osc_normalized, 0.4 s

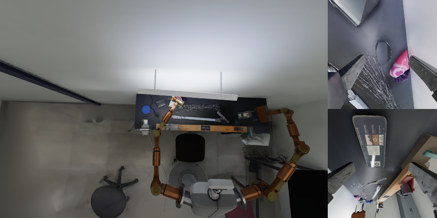R 628 -571 109, -8 32 -94, -98 -21 2, 84. L 768 279 86, 15 -2 -99, 93 -33 15, 65. Camera 456 387 1507, 15 -1 -99, 3 -100 2

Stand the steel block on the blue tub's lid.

[0.000, 0.000, 0.000, 0.000, 0.000, 0.000, -1.00, 0.018, 0.020, -0.247, -0.004, 0.008, 0.026, -0.39]
